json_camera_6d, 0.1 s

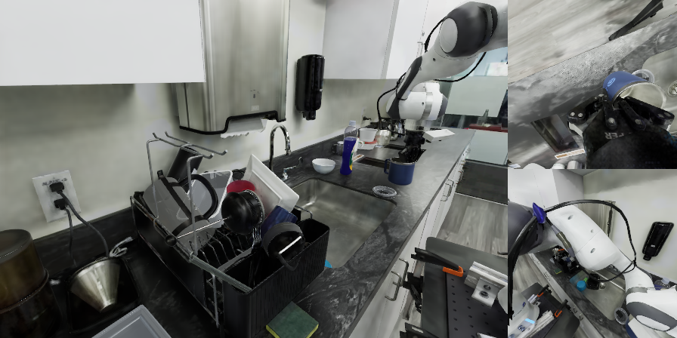R 658 -2 1045, 1 93 36, -91 16 -38, 7. Camera 464, 0 -94 -35
{"arm": {"position": [0.658, -0.002, 1.045], "rotation": [0.416, 0.321, -0.851, -0.909, 0.158, -0.385], "gripper": 0.007}}

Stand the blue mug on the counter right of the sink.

{"arm": {"position": [0.694, -0.012, 1.058], "rotation": [0.311, 0.325, -0.893, -0.950, 0.108, -0.292], "gripper": 0.000}}
